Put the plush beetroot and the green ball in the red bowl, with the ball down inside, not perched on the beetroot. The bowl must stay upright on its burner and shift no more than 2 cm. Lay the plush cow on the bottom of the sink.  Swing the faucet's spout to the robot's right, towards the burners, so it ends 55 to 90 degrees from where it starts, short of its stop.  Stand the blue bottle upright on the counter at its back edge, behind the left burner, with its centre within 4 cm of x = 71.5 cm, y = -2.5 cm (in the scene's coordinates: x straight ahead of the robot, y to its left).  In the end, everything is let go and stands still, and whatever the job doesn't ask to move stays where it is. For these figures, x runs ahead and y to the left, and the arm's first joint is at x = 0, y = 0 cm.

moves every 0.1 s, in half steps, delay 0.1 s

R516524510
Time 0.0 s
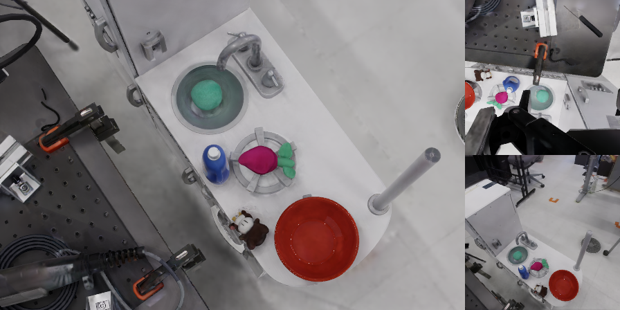C575 R425665322498600499431500572087e366557228

R532546520
R546570528500502500500
R544566524
R550572526496504502500
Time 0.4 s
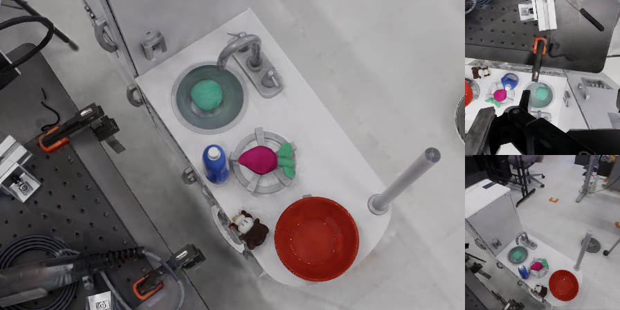C575 R428671324499600500432499573087e371554233

R554574530498504500500
R560576538498506500500
R550562534
R550564536498506500500
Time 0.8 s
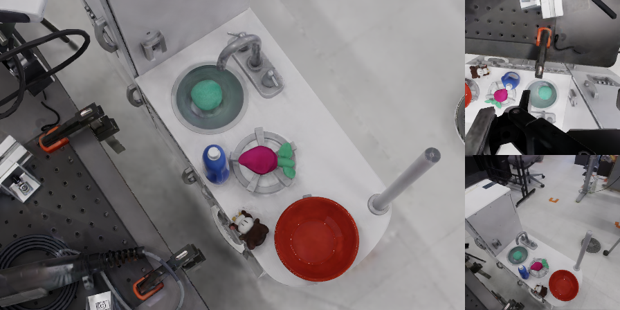C575 R434680327499600500433499575087e378551242

R552568540498508500500
R558576544498508500500
R548564538498508500500
R548568540498508502500
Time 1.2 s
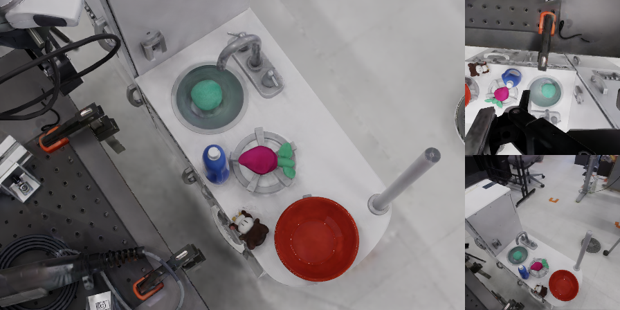C575 R440689330499600500435500576087e389550254

R552572542500508500500
R556578546500510500500
R546566540500508500500
R548570540500508502500
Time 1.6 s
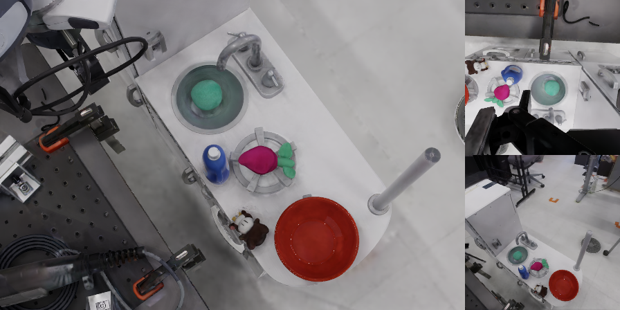C575 R447700335499600499438500578087e402553265

R552572542500510502500
R560578542502510500500
R552566536502510500500
R554572536500510500500
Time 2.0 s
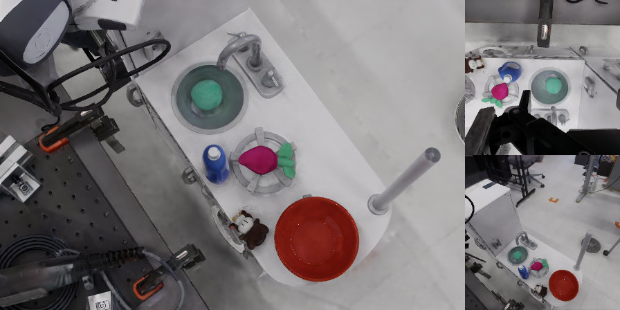C575 R453709339499600499441500580087e414558273

R554574538500510500500
R560580542500510500500
R548566538502508500500
R548570540502508498500
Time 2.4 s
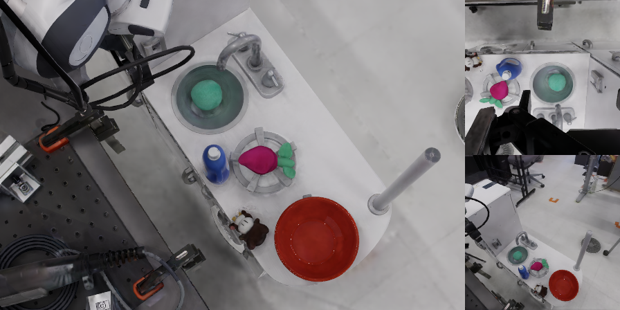C575 R459717342498600499444500583087e422563279

R552574540500508498500
R556580544500508498500
R548566538500506498500
R552570538500508498500
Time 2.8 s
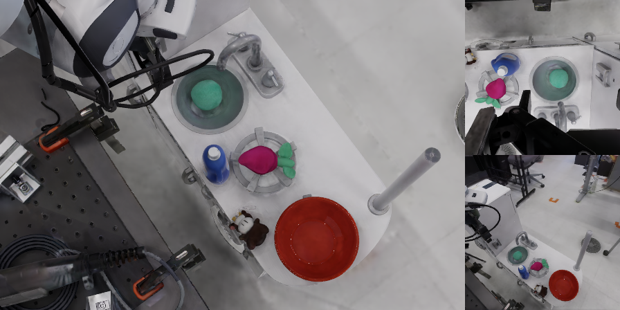C575 R465726346498600499446500584087e430571286

R554574540500508496500
R560580542502508496500
R550568536502508496500
R552572536502508496500
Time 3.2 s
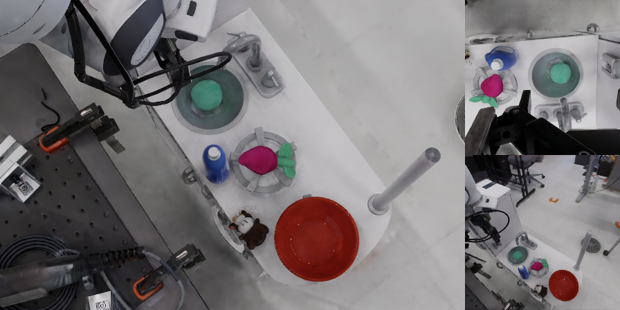C575 R471736350498600499449499586087e436579292

R556574538500508496500
R562578542500508496500
R552566538500508496500
R552570538500508498500
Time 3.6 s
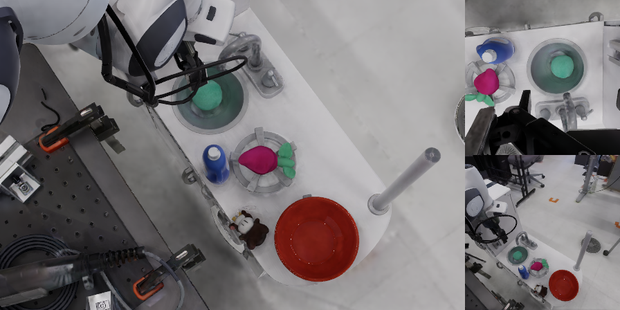C575 R477745354498600500452499588087e441589296

R554574538500508498500
R558580540500510498500
R548568532498508498500
R548572530498510498500
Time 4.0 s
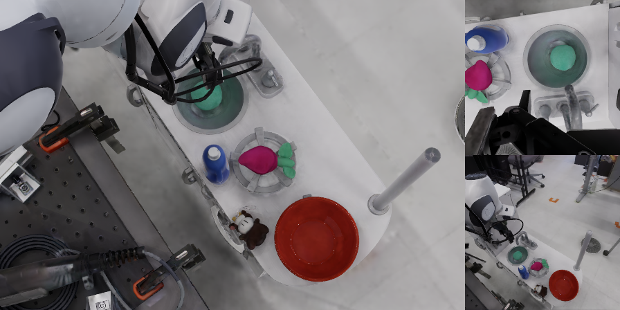C575 R485756359499600501454499589087e445600300

R548576532498510498500
R552578534498510500500
R544568530496510500500
R540564526496508500500
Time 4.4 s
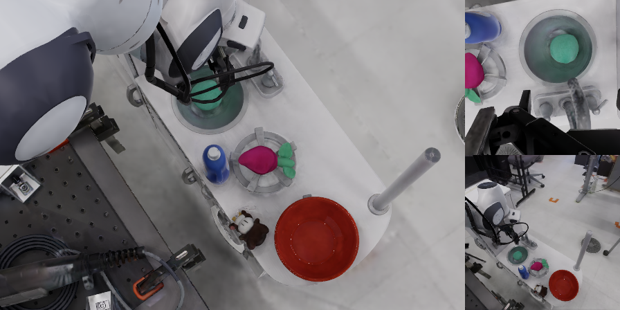C575 R490766363500600501457499590087e448611303

R534558522496508500500
R530552520498506500500
R526546518498506500500
R522538514
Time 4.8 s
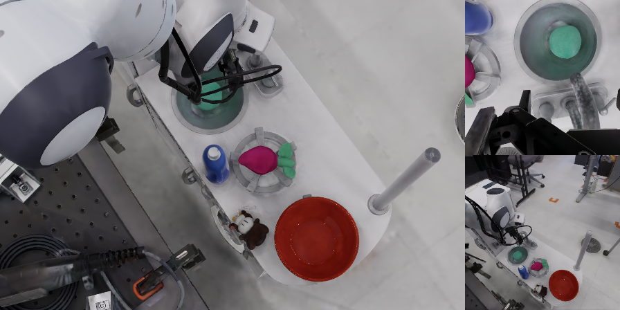C575 R493773365499600501459499591087e449620304

R520530512
R518526510
R516522508
R516520508496504500500
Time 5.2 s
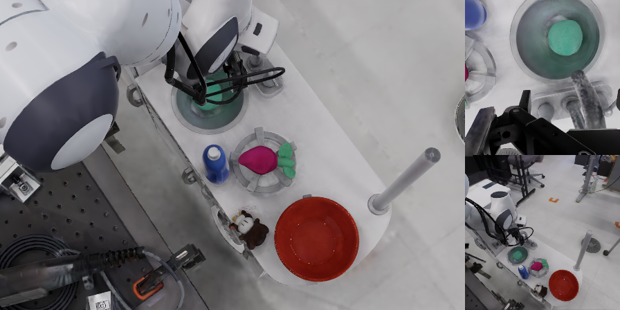C575 R495777366500600502460498592087e449625305

R514520506
R512516506
R510512504
R508506502
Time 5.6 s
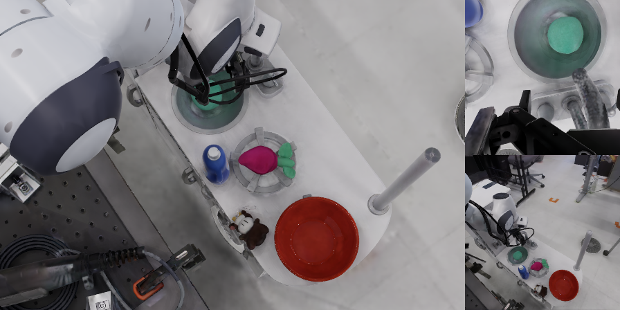C575 R496779367500600501461499592087e449628305

R508504502
R506502500
R506500500
R504500500
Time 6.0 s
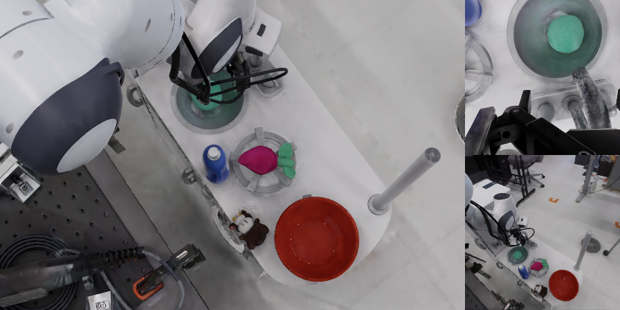C575 R497780367500600501461499592087e449629305

hold
hold
hold
hold
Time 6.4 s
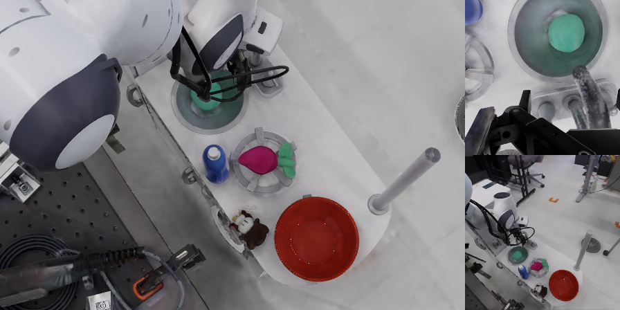C575 R497780368500600500461500592087e449630306

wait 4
R510488474
R522476448
R522474444
R530474436
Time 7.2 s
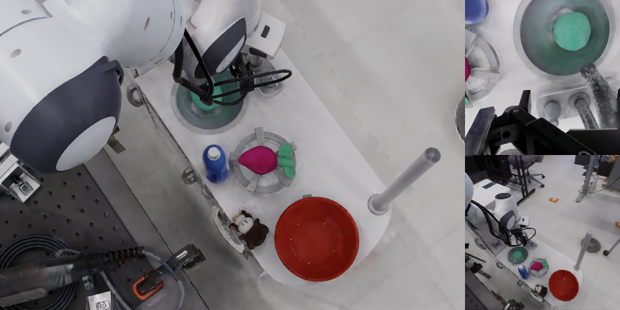C575 R499780365500600499463501593087e449629305

R534474438
R536476442504494500500
R524478456504494500500
R522480470504494500500
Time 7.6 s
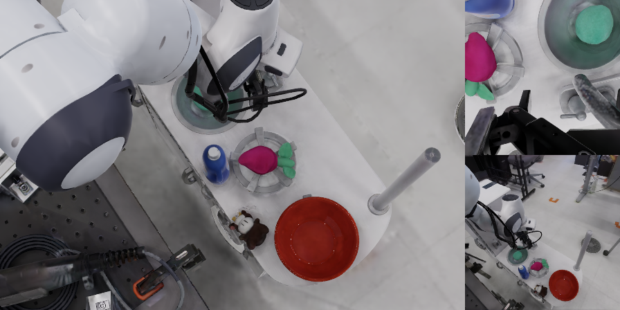C575 R505779357500600498464502593087e453628301

R520482480504494500500
R520482486504494500500
R520482490504494500500
R522484492504492500500
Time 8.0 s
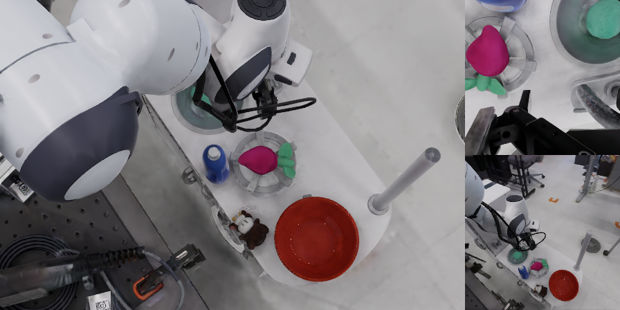C575 R509779353500600498465502594087e454628299

R520484494504492500500
R520486494504494500500
R518488494502494502500
R516490494502494502500
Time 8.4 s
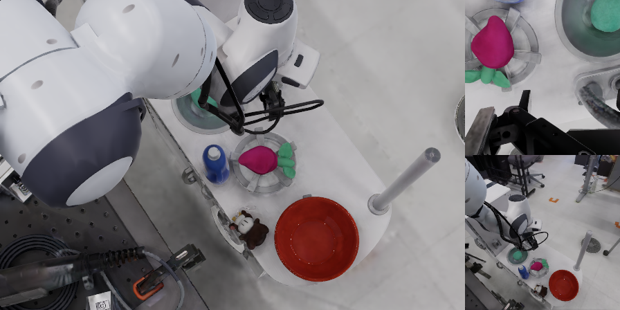C575 R512778352501600499464501593087e455628298

R510492496502494502500
R506494498502494502500
R502496498502494502500
R500496498502494502500
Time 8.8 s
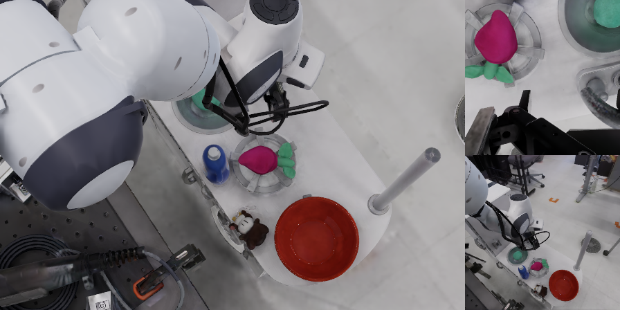C575 R514777352501600499464501593087e456628298

R500496498502494502500
R500496498502494502500
R500496498502494502500
hold
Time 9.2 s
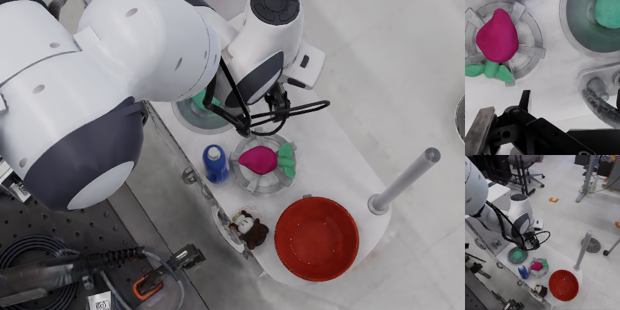C575 R514777352501600499463501593087e456628297

R498496502
R496496502
R496498502
hold
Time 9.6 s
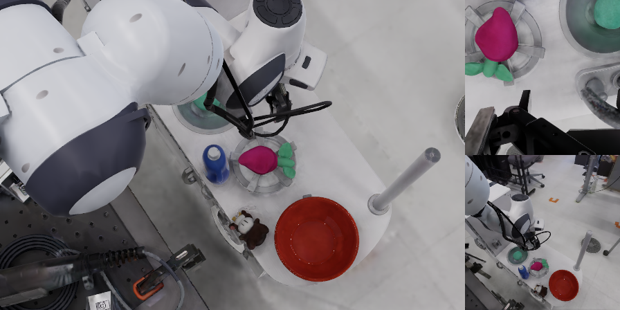C575 R514777352500600500462500592087e456628297

hold
hold
R500498496
R476514504502500502488
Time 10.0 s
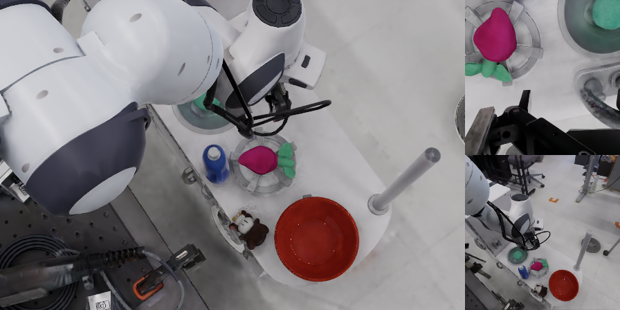C575 R514777352500600500462500592087e456628297

R450530512506500502488
R430542520510502504491
R422554526514502502500
R422562528516504502500
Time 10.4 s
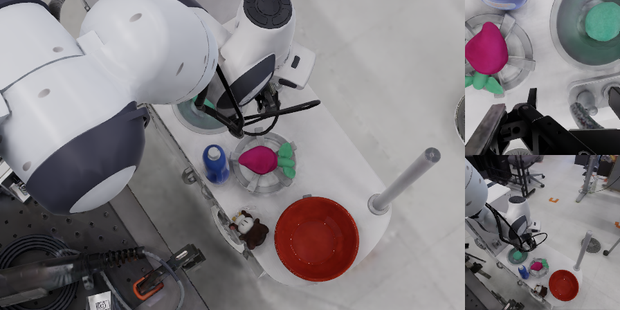C575 R507780354497600502461497592075e456628297

R426566528516504502500
R430570528518506502500
R434572530518506502500
R442568528518506502500
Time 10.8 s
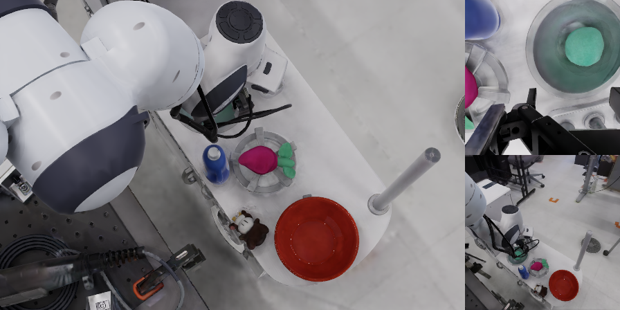C575 R495788358494600508460491591076e456633298

R460554522514506502500
R476552518514506500500
R490550518512506500500
R498550518512506498500
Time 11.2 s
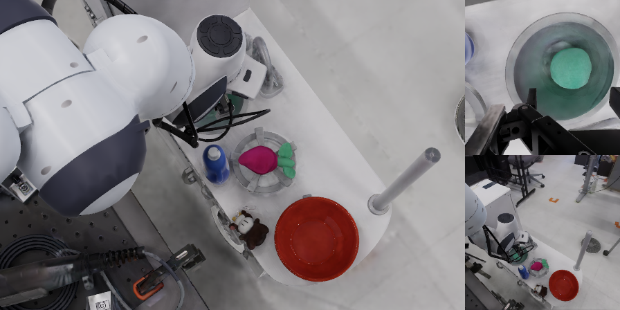C575 R487795360492599512461485591076e455638298

R500550518510504498500
R502546516510504498500
R502542516510504498500
R504538514510504498500
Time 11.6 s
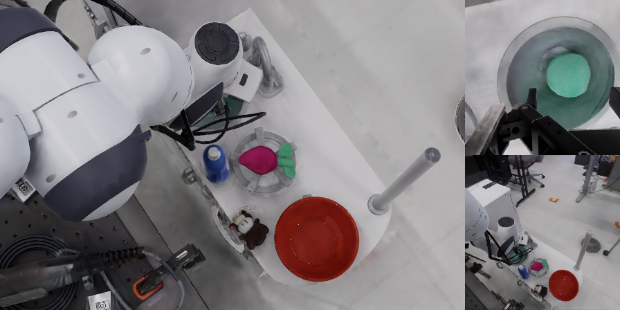C575 R485800361491599514461483591076e455644297

R504536514510504498500
R504536512510504498500
R504534512508506496500
R506530510508506496500
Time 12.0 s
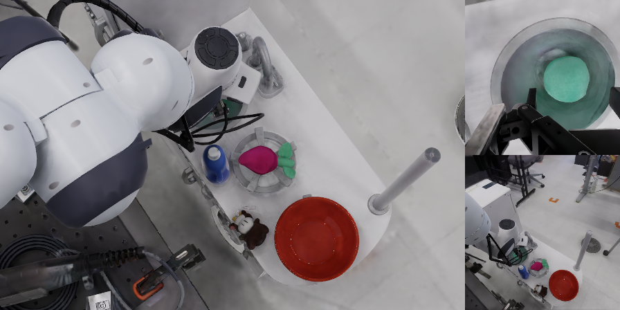C575 R484803362490598516461481590076e455647297

R506524508506504496500
R506520508506504496500
R508516508506504496500
R508516508506504496500
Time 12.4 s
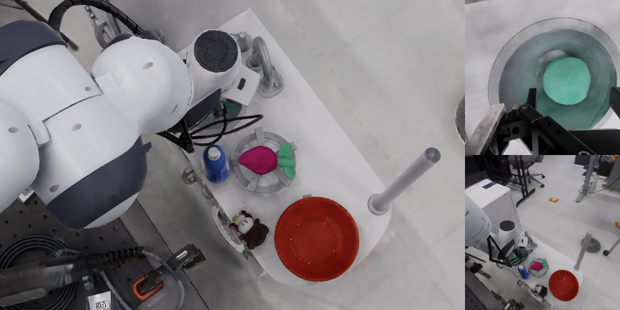C575 R484804362490598517462481590076e454648297

R506516506506504496500
R504516504504504498500
R502512502
R502506504
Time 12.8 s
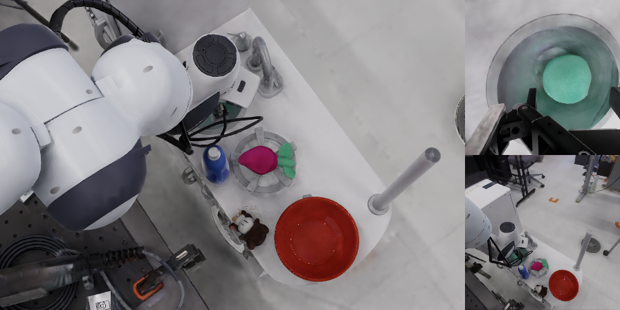C575 R485805363492598519463480591076e454650296

R502500504
R502498502
R500496502
hold
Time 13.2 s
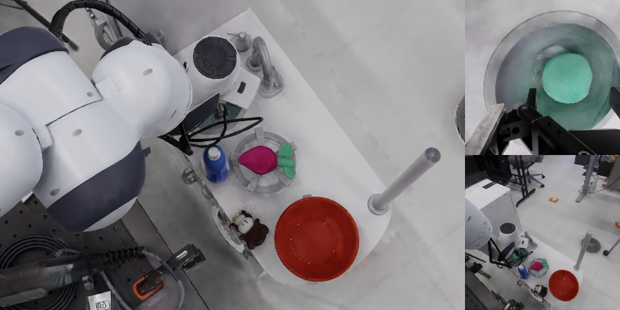C575 R485806363492598520463479591076e454652296

hold
R498498498
R498498498
R498498496
R498498496
R498498496
R498516500
R496530502
R496540502
R498546504
R500544504
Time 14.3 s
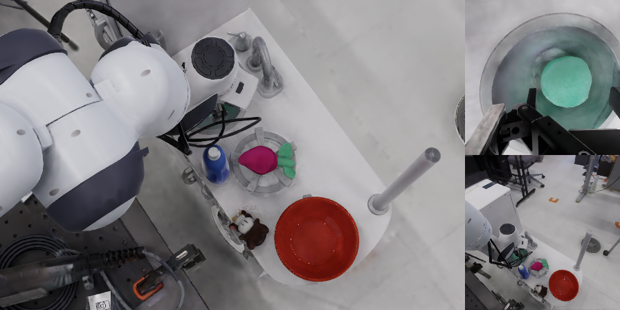C575 R484809364492598520463479591076e453654297

R504540506
R504534506
R506532506
R504530506
